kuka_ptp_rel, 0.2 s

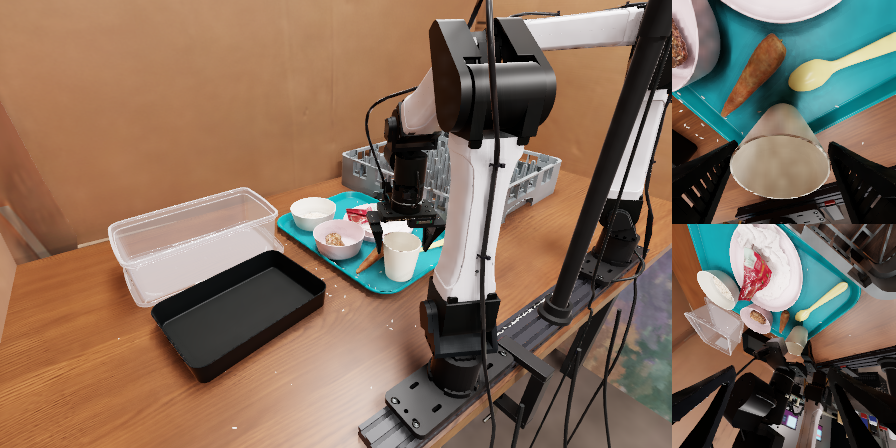R joints 22 98 92 -69 -30 82, 314 -37 227, 5 55 -83, -82 -46 -35, 93. L joints -29 94 60 -56 -1 -1, 244 117 76, -1 0 -100, -48 -88 0, 93. Camera -173 564 475, 72 -49 -50, -57 -82 -1

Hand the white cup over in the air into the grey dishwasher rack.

L: PTP_REL {A1 -0.08, A2 -0.09, A3 -0.03, A4 -0.09, A5 0.00, A6 -0.07}
